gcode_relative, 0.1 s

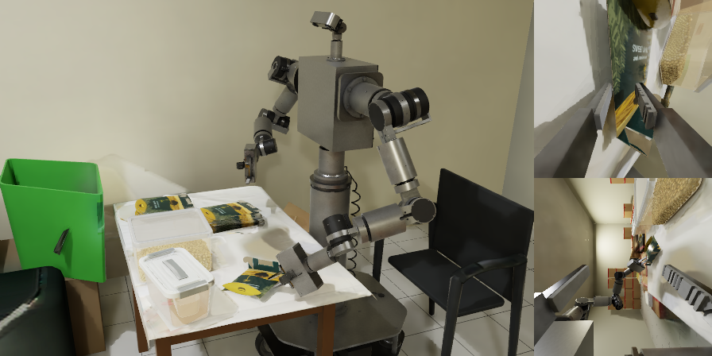R 308 -120 220, 43 90 -1, -1 0 -100, 78. L 389 396 34, 48 -62 -62, 38 -49 79, 24. Camera 905 1739 908, -32 -88 -34, -94 34 0

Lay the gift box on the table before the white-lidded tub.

T1 G91 G1 X0.0 Y0.0 Z0.0 A0.0 B0.0 C0.0 S77.2
T2 G91 G1 X-2.1 Y2.6 Z2.9 A0.0 B0.0 C0.0 S33.0
